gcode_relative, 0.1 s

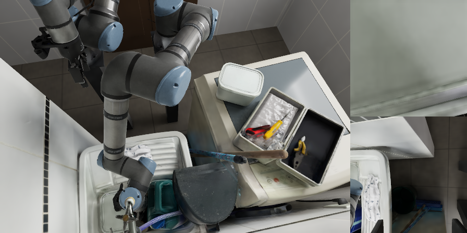R 252 -146 464, 25 0 -97, -97 0 -25, 87. L 691 -58 23, 4 1 -100, -96 28 -3, 54. Camera 738 87 1122, -39 7 -92, 19 98 0

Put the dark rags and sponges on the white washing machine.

T1 G91 G1 X0.0 Y0.0 Z0.0 A0.0 B0.0 C0.0 S87.2
T2 G91 G1 X-0.4 Y-0.1 Z1.3 A0.0 B0.0 C0.0 S13.3
